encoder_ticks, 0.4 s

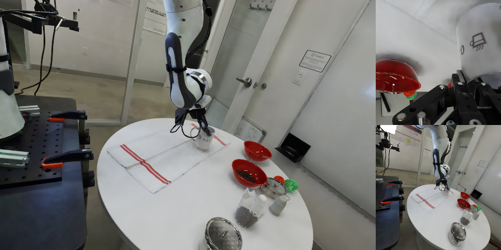R joints 9 57 -4 -91 -104 159 133, 737 56 108, 61 -30 -73, 45 89 1, 9. Camera 157 -518 494, 55 72 -42, 83 -47 28
2145,2697,2006,1018,862,3862,3561,9

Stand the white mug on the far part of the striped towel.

2151,2726,2003,1042,847,3845,3581,0
